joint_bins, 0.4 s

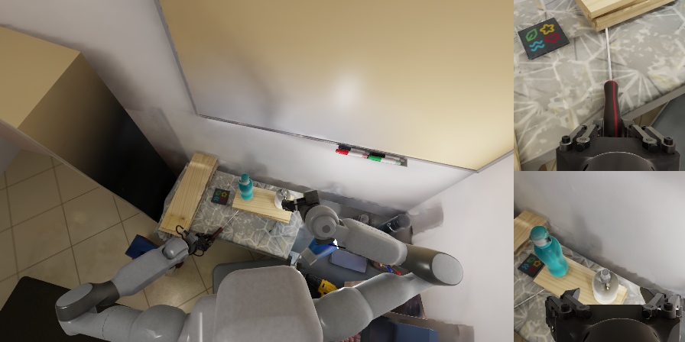R joints 17 14 -35 138 153 -35 79, 417 -204 358, 56 10 -82, 17 -99 0, 89. L joints 20 -21 56 -110 -54 28 -2, 361 186 19, 35 -40 -85, -76 -65 0, 26. Camera 79 -35 1342, 43 -3 -90, -10 -100 -2

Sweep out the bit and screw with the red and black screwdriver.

128 128 128 128 128 128 128 255 130 136 130 125 130 123 129 0
